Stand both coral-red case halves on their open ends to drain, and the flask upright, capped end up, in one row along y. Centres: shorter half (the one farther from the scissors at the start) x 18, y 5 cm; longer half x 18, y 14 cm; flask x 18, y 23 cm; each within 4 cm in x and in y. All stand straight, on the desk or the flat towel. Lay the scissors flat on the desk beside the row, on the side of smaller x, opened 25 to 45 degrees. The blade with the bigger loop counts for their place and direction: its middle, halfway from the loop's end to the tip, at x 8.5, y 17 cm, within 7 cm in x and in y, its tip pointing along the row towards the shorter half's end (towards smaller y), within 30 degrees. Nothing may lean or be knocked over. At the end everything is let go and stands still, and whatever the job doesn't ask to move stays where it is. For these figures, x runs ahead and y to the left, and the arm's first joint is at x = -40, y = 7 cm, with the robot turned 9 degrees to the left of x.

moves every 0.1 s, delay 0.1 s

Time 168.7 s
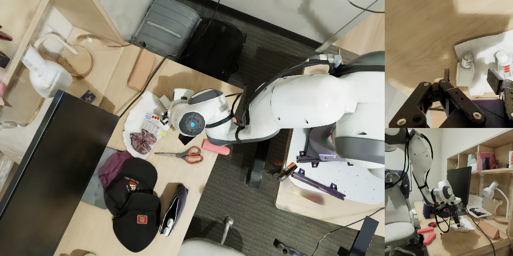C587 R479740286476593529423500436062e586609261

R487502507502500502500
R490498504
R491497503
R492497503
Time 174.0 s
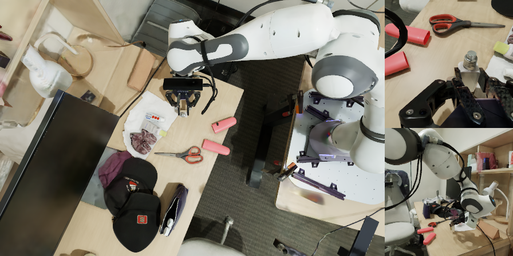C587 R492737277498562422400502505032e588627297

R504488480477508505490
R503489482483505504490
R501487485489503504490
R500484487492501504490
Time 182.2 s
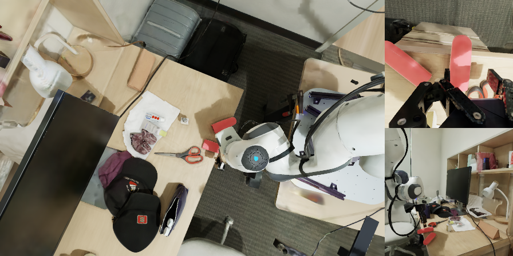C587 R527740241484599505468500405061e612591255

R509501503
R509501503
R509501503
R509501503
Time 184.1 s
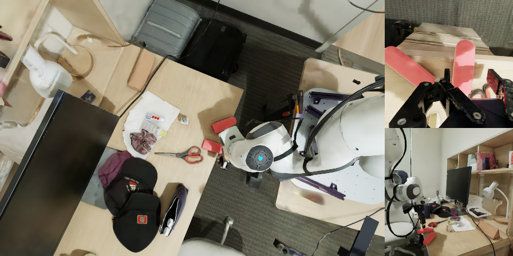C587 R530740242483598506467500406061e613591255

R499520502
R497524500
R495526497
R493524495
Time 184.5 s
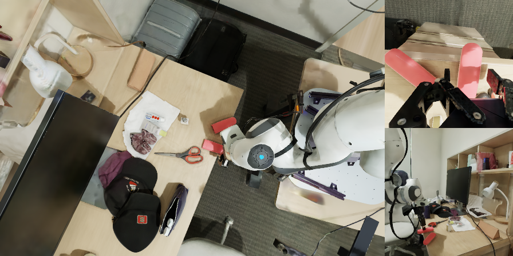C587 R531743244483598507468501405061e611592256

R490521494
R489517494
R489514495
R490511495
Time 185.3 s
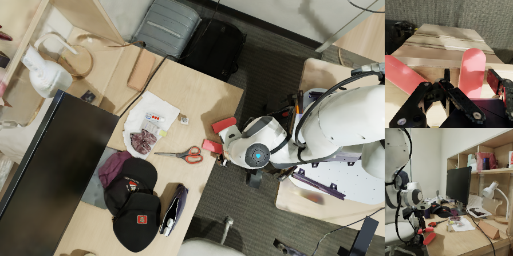C587 R531748244483598506467501406061e605595258

R493506496
R495505497
R497503499
hold
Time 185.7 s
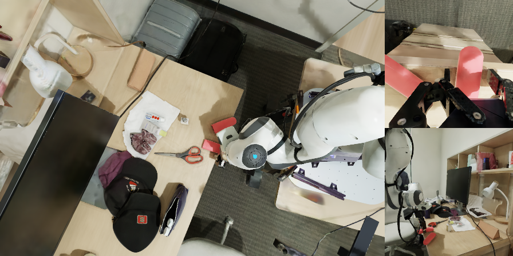C587 R529750243484598506467500405061e603596258

hold
R501498501
R501498500
R502498500
R502498500
R502498501
R502498501
R502498501
R502498501
R502498501500499500460
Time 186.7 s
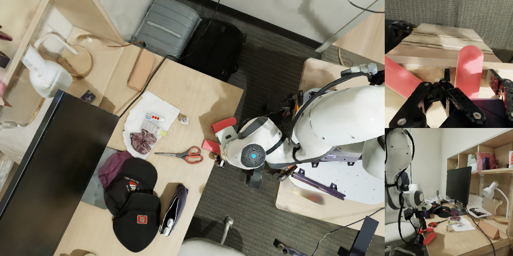C587 R529750243484599506467500405061e602596258

R502498501500499500460
R502498501500499500460
R502498501500499500460
R502498501500499500460
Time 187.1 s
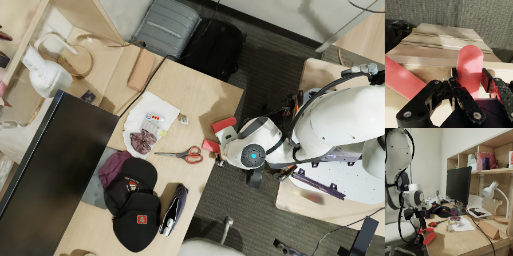C587 R529750243484598506467500405039e602596258

R502499500500500500461
R501495500500500500461
R500492500500500499461
R499484502499501498490
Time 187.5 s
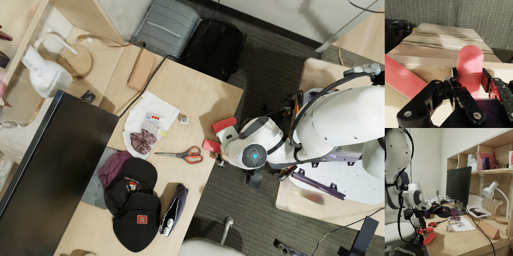C587 R529749243483598506468500405038e604596258

R499478504499503496490
R500472510498507492490
R500468513497510488490
R498466520493515482490
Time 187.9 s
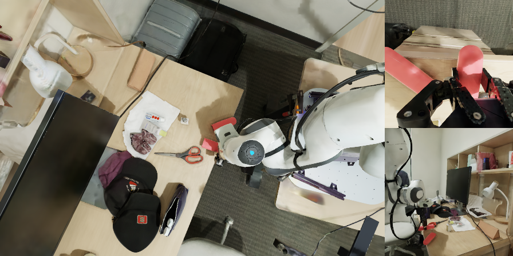C587 R528744244487599504464499407038e608593258

R493464524489520477490
R487467528483525473490
R481471528478528471490
R477477529473531470490
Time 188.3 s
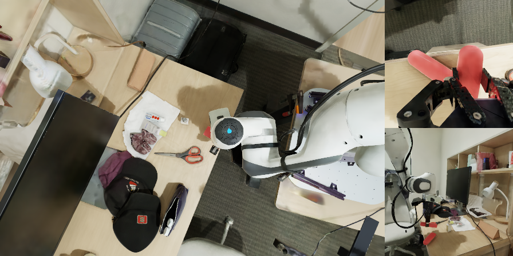C587 R529733254509600496444502417038e613591259

R473484529468533471490
R469491532463534473490
R466496534460536474490
R462499536458536477490
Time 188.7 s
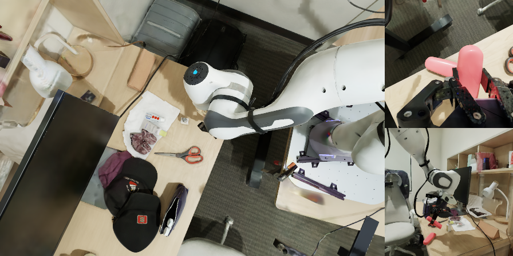C587 R526724266528589465420501439038e606597272

R458500537457537480490
R453502536456536484490
R451502536455536486490
R451504533458532490490
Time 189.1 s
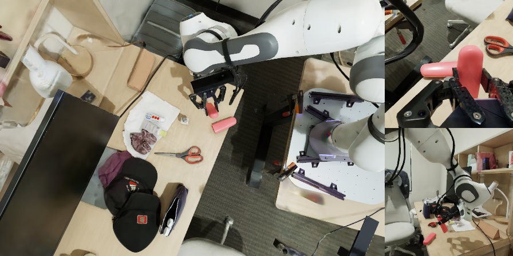C587 R519723278519563425404498473038e598613292

R453506531461529493490
R458508525467524496490
R463508520472519498490
R471508513479513498490
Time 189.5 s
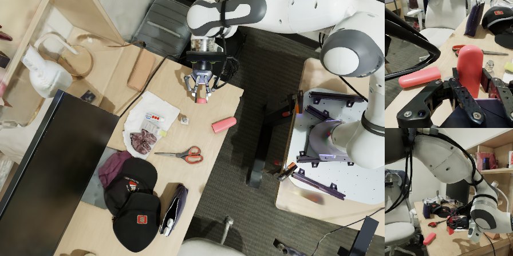C587 R509724288496533406400497504038e597630308

R477507507485508498490
R483504502489504498490
R486500499492502498490
R489498499493501498490
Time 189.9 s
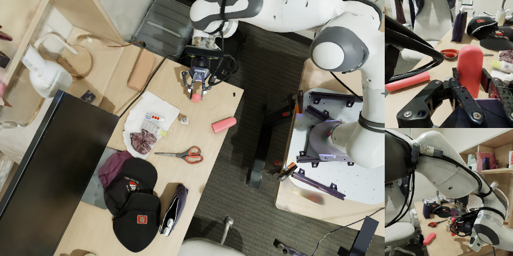C587 R505727291487522403401498513038e597638312

R491498499494501498490
R493499499494501498490
R493500499494501497490
R494502499495501498490
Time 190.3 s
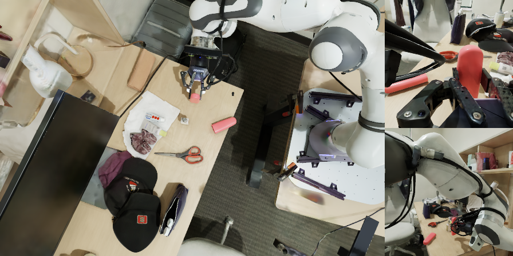C587 R503726291487520403401498513038e596640313

R495502500497500499490
R497502500
hold
hold
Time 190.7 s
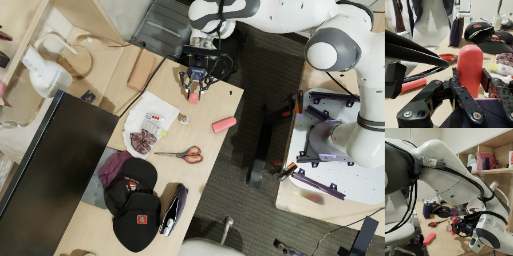C587 R502727291486516402401500514038e595643314

hold
hold
R502500499
R502500499
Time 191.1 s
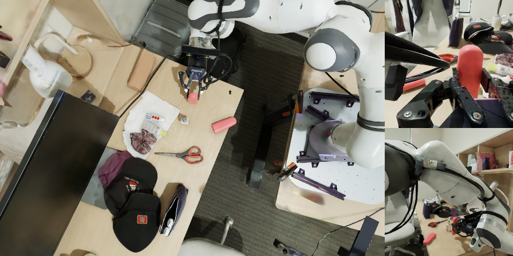C587 R502727291487516402401500514038e595644314

R503500500
R503500500
R503500500
R503503500
R503506500
R503511500
R503515500
R502518499
R501520499
R500521499
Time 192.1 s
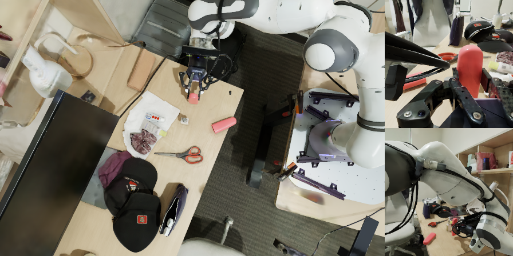C587 R502728291487517402401501513038e595644314

R499520500
R498519501
R497518502
R497517502
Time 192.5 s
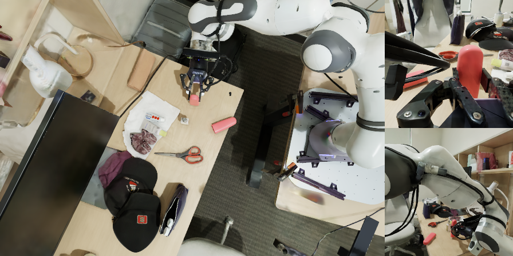C587 R503731290487516402401502513038e594646314

R497516502
R497514502
R497513502
R497512503
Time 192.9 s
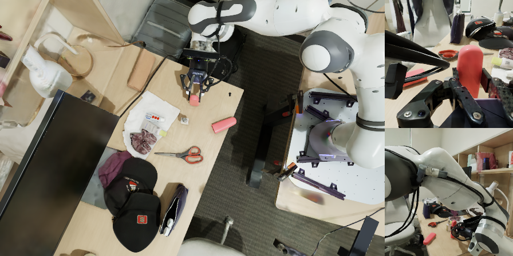C587 R503732290487516402401502514038e594647314

R497512503
R498511502
R499508501
R500505501
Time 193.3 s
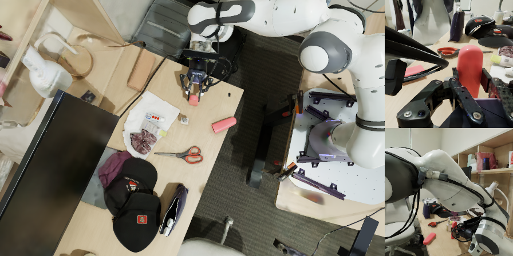C587 R502734290487517402401500513038e594648314

R500505500
R500505500
R500505500
R500505500
R500505500
R500505500
R500505500
R500505500
R500505500
R500502500501500500523
R500499500501501500523
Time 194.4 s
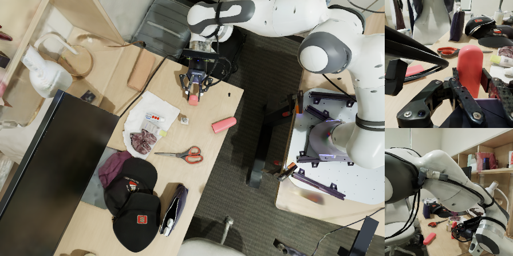C587 R502734291487517402401500513038e594648314

R500499500501501500523
R501495499500500500517
R502490505499500499509
R503487511
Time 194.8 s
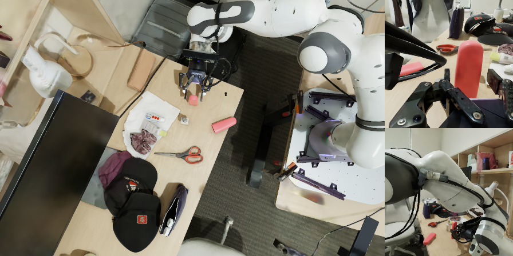C587 R502736291486518403401500514061e593649314

R507476526503495499500
R512467538506491498500
R524458542516481498500
R533455542524474498500
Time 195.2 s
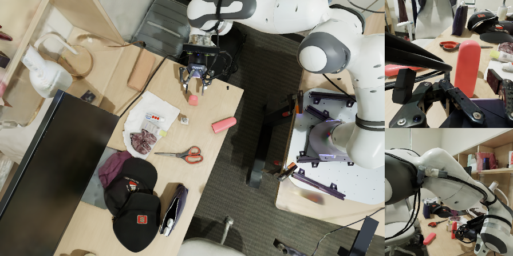C587 R504733298492524403400498508061e593648313

R540460529532468500500
R544464517536465503500
R545471501536462507500
R548476490534460509500
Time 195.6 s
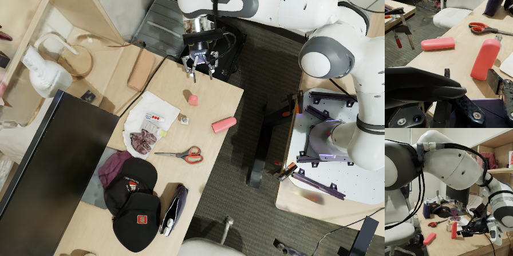C587 R513726309518553417403497477061e591640308

R548484480531460513500
R551489474528460515500
R554493468524460517500
R556494465522459519500
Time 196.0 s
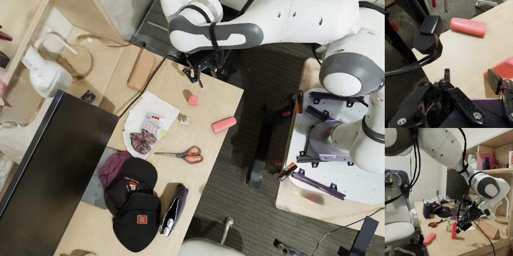C587 R518724307536580451421498438061e592620294

R557496461519459521500
R557498458517458522500
R557501455514458524500
R556503455512458524500
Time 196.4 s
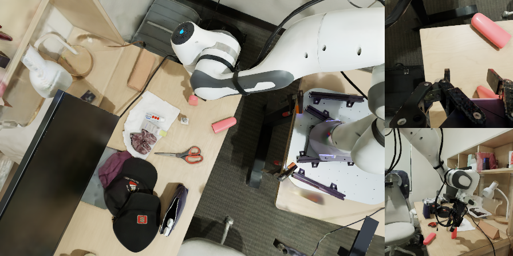C587 R523725296529594482455496411061e603601278

R555506456509459524500
R554508459507460524500
R550511462504464523500
R546513465502467521500
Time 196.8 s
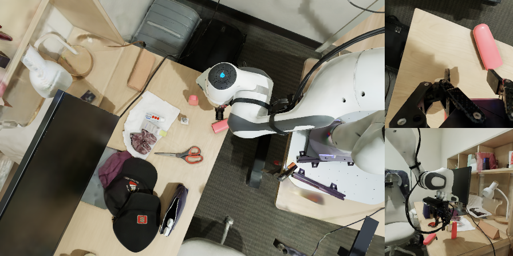C587 R529728282506600496500496400061e616591263

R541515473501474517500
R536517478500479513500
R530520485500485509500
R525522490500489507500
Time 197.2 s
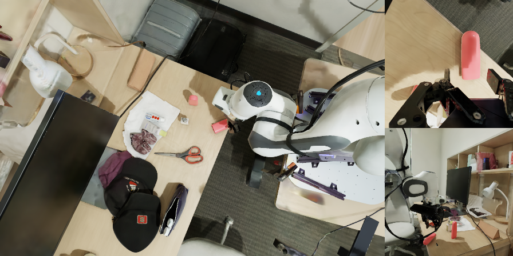C587 R534733272489599494530498405061e622588256

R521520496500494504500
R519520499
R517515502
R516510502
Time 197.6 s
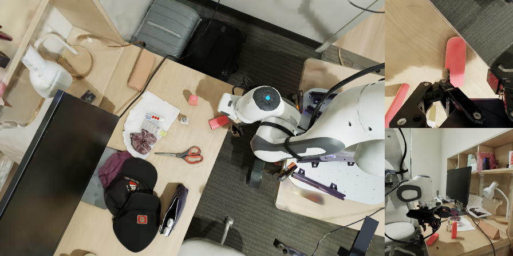C587 R536738269484598493539500408061e620589256

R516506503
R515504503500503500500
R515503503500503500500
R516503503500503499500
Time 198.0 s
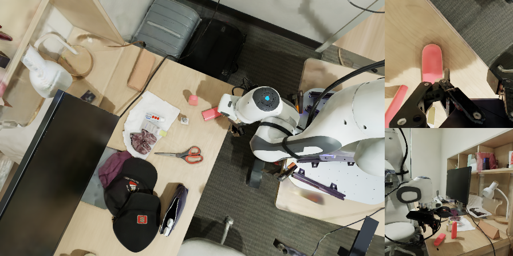C587 R536739269484598493540500408061e618589257

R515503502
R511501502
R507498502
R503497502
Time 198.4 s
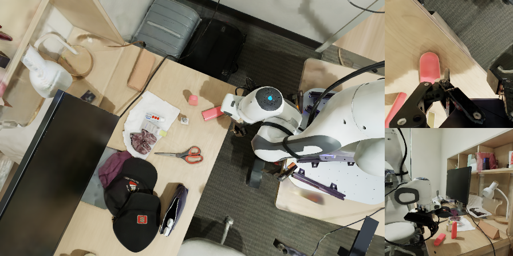C587 R539741269485599493538499408061e618589257

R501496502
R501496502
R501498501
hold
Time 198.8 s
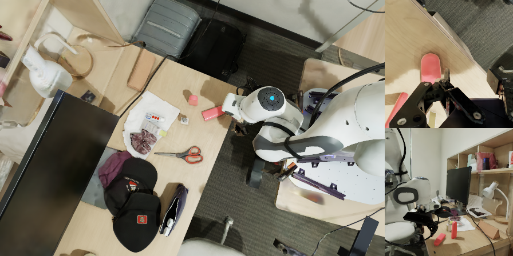C587 R540740270484598493538500407061e619589256

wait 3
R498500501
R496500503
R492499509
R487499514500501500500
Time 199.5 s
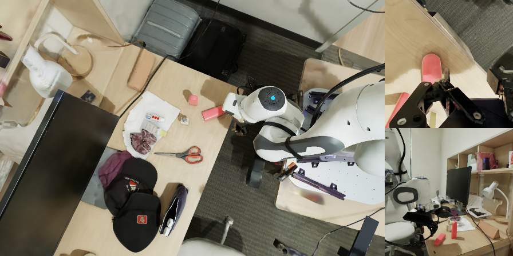C587 R540740270484598494537500407061e620589256

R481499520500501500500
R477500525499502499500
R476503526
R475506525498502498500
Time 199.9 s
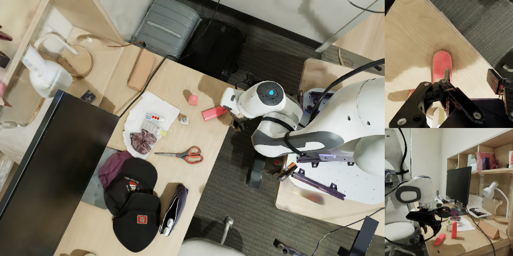C587 R537738275483598495536502407061e620589258

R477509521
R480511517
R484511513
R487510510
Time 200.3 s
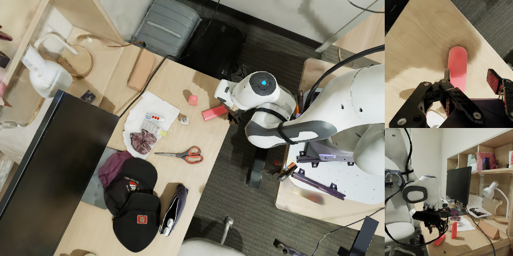C587 R532738281483598495535501406061e617590261

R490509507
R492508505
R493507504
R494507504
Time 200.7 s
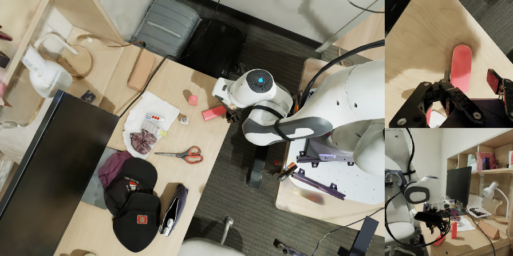C587 R531738282483598494535500406061e615591263

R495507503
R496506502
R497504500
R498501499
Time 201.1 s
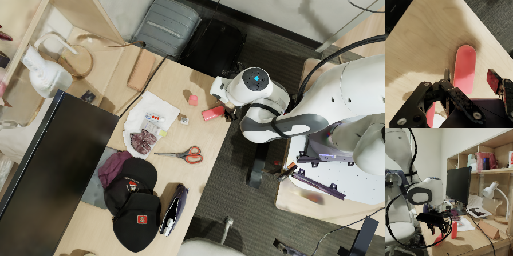C587 R530740284484599493535499406061e614592265

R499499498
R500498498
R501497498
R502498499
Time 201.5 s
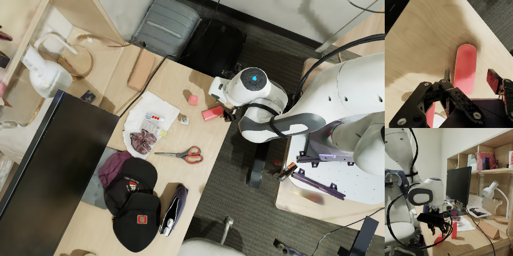C587 R529741283484599493535499406061e613592265

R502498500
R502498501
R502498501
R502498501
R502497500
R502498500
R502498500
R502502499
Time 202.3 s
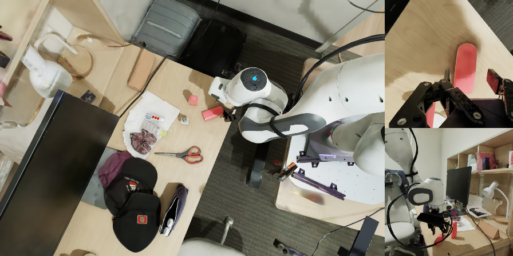C587 R529740283484599493535499406061e613592265

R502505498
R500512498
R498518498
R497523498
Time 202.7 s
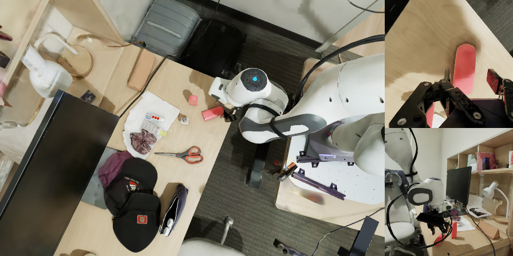C587 R529741283485599493535499406061e613592265

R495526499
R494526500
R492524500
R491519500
